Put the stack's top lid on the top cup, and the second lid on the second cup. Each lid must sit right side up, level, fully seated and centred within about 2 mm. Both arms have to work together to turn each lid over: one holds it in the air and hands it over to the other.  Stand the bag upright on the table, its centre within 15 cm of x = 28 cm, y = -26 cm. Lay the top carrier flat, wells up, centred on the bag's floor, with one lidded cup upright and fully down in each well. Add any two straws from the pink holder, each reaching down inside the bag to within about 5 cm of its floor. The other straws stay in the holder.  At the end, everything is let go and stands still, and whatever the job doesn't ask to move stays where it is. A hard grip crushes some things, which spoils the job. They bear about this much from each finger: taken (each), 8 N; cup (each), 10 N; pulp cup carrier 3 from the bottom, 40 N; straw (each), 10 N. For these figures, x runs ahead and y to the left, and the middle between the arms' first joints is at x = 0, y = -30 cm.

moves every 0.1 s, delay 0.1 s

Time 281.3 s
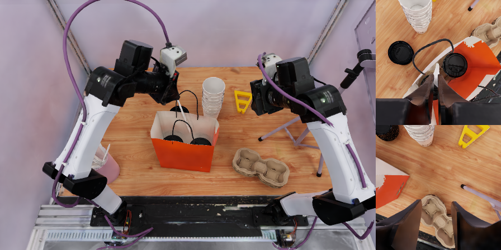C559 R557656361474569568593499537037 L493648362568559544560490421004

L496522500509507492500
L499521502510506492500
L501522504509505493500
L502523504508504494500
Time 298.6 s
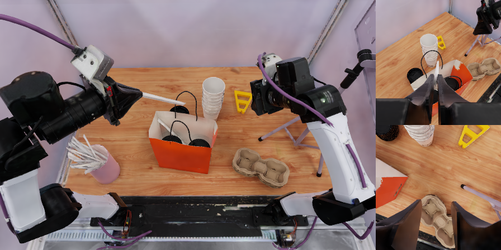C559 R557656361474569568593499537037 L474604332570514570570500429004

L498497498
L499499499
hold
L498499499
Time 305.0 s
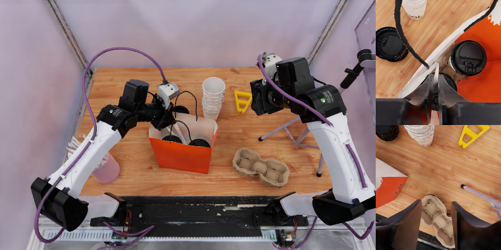C559 R557656361474569568593499537037 L489677360572557540555489417010

hold
hold
hold
L499493501
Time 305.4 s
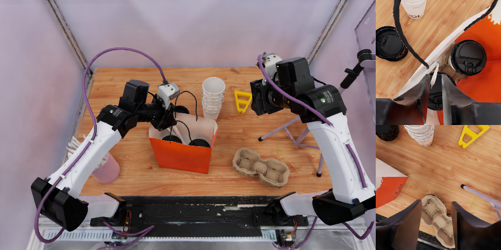C559 R557656361474569568593499537037 L489677360572557540555489417015

L499487501
L498471500
L497455501
L497441502
L497440501
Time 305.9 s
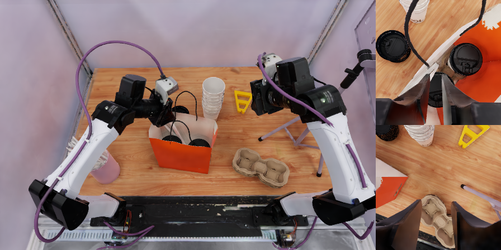C559 R557656361474569568593499537037 L488665361572554543556490418015

L496444497496500502500
L495446493495500503500
L495453478496499505500
L495460464498497506500
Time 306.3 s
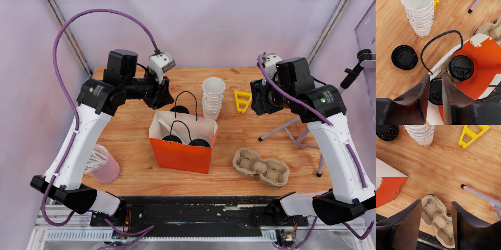C559 R557656361474569568593499537037 L488643362573551545556492417015

L496476458498496507535
L496487463498494507535
L494495474498492507524
L492496482500491505500
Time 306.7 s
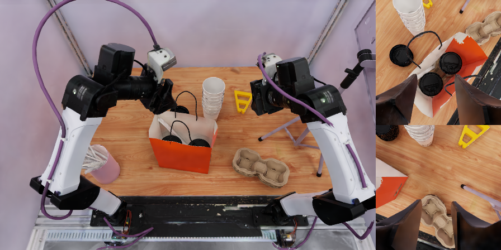C559 R557656361474569568593499537037 L489636350571554544555495417050

L493493486502492504500
L493491489502493502500
L493491494502494502500
L494492496502494501500
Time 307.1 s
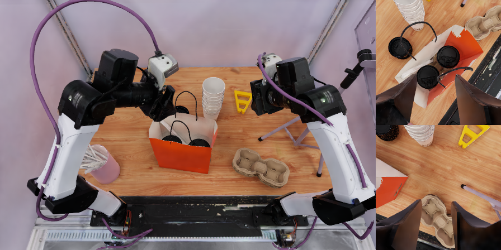C559 R557656361474569568593499537037 L488635346569556547558497418050

L496492495502495501500
L498493493502496501500
L497491492503496501500
L497491494503495501500
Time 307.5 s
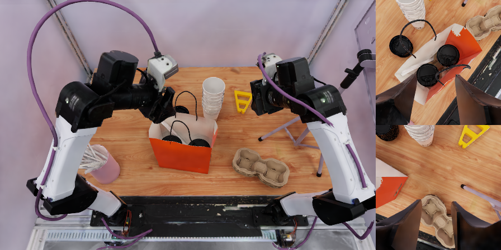C559 R557656361474569568593499537037 L488634344567556548559499419050

L496492497502495501500
L495493499502496500500
L495494501501496500500
L497497502501496500500
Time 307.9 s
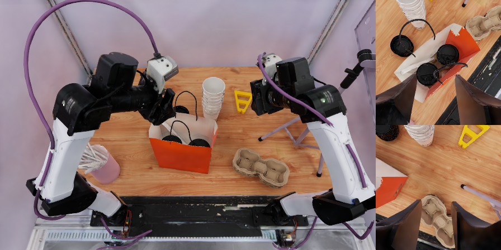C559 R557656361474569568593499537037 L488633343567556549560500420050

L497497502501497500500
L498497502501497500500
L499497501
L500498500
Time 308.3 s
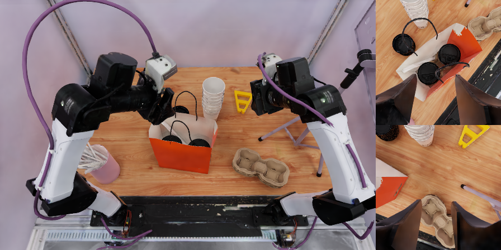C559 R557656361474569568593499537037 L487632343565555552562500422050

L501500501
L502502501
L502502501
L502502501
L502501501
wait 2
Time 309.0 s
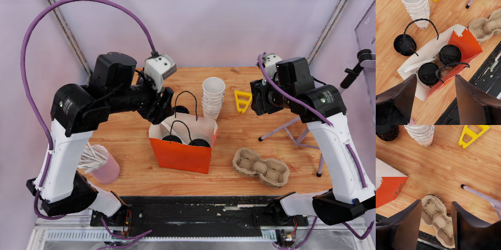C559 R557656361474569568593499537037 L487632343565556552563500422050

hold
hold
L499499499
L499499499
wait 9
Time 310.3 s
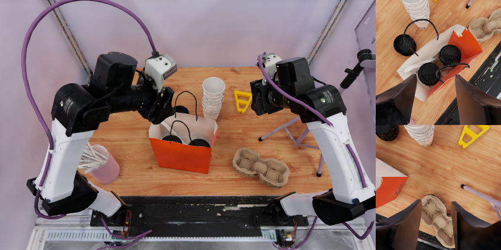C559 R557656361474569568593499537037 L487632343565555552562500422050

done
